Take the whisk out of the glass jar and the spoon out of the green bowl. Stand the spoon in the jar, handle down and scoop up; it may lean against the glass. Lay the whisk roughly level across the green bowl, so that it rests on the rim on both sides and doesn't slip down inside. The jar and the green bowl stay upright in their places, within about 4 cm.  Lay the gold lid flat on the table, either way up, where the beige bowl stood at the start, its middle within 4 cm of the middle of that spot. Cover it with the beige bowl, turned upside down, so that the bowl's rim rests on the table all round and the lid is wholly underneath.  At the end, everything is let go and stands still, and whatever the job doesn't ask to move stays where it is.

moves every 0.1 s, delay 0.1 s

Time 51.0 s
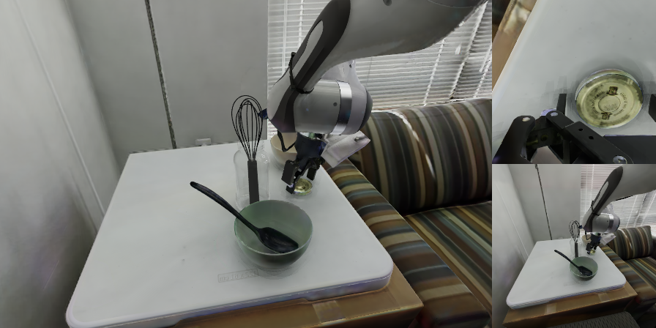C531 R530608400488598513427500432082e569474303

R500438498503497508500
R501441496505495511500
R504455505507494514500
R504461511508493515500
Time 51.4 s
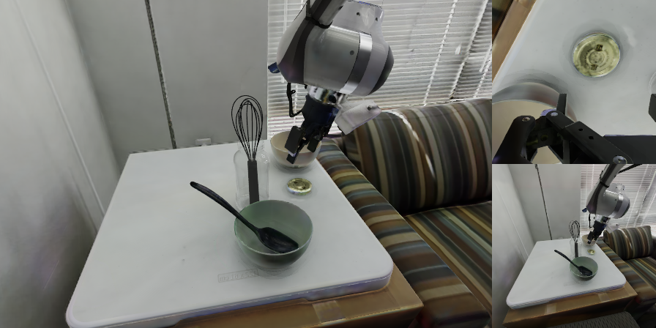C531 R530585401475595518431495428082e575458301

R505472524507494516500
R507482529506494515500
R504493524504495510500
R502496525504496509500
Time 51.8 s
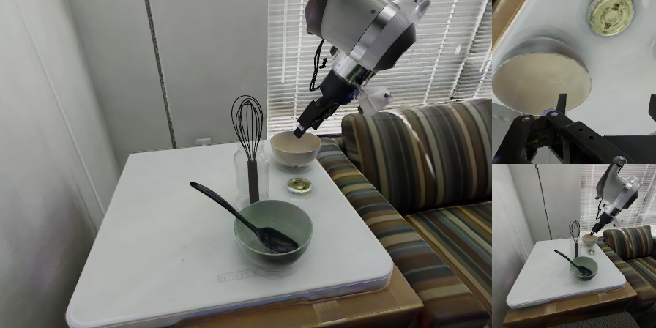C531 R533574411454585524439489422082e586450308

R501497528505496509500
R505499534506496511500
R508500537505496511500
R504499535505496511500
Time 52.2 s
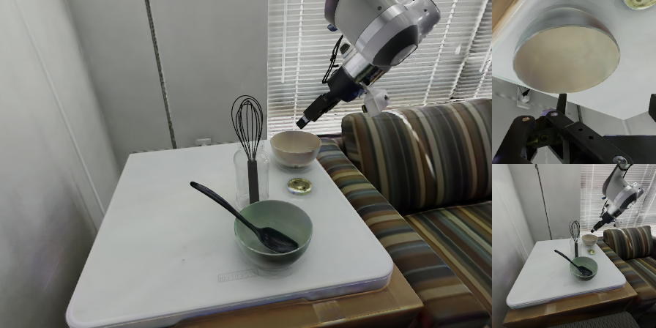C531 R535573423441576527445487418082e590454317

R502500534505496510500
R502501521503497506500
R503503521503497507500
R501503523504496509500
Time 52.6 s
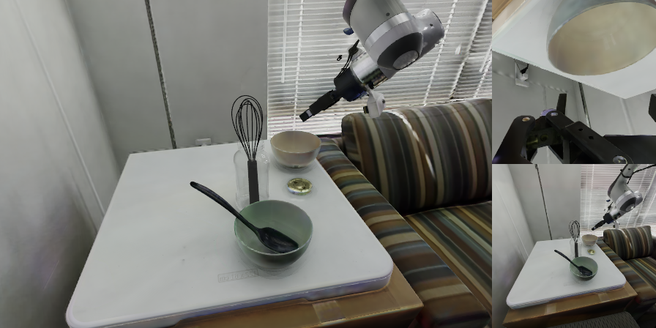C531 R537573435431567528451485414082e594461326

R504505528505496510500
R506505521503497507500
R499505511503498505500
R495508506503498504500
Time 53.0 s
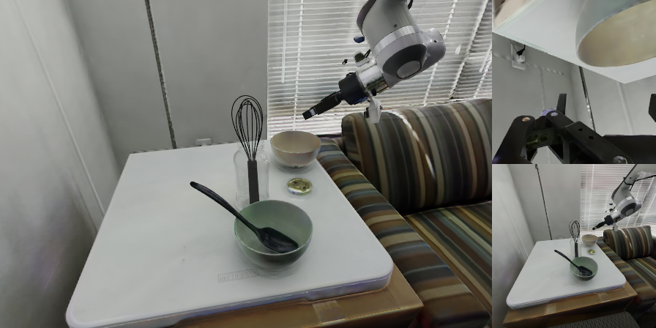C531 R539575444423557528457485411082e599468333

R499512506502498505500
R503508508502498505500
R501503507502499504500
R498504504501499503500
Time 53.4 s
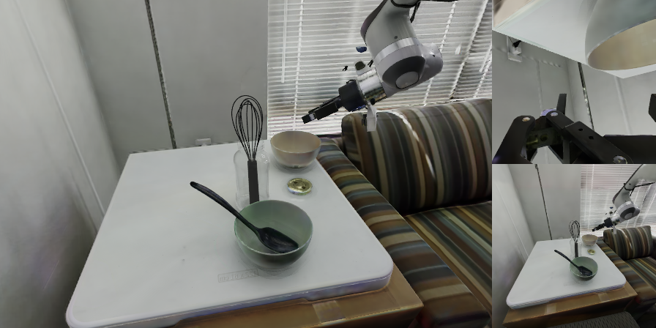C531 R539578447419551528460486410082e600473336

R498506503501499503500
R501506505502499503500
R501504505502499503500
R499502502
